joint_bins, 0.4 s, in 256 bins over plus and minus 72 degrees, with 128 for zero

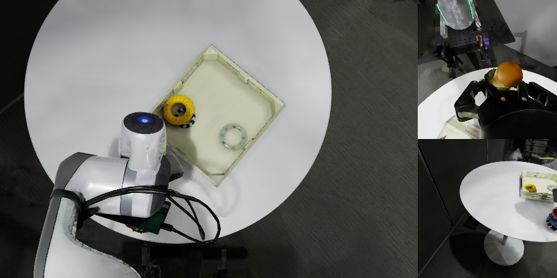R joints 4 20 2 -124 12 108 15, 390 90 117, -59 15 -80, 27 96 -2, 65. Camera 496 -78 963, 12 0 -99, 4 -100 0

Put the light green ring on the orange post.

128 128 128 128 128 128 128 72
